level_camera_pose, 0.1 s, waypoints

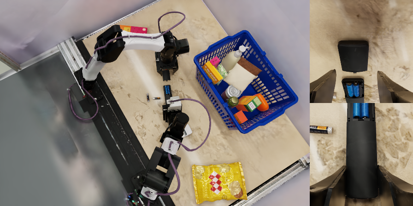R 71 1165 270, -12 48 87, 99 0 13, 38. L 55 1147 450, 0 100 0, 99 0 12, 51. Camera 1184, -1 97 24, 100 1 0
R518791317488548587599500513038 L514787363500600500599500512051

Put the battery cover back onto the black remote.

R518791318489548587599501512000 L513792362498600500599502512052
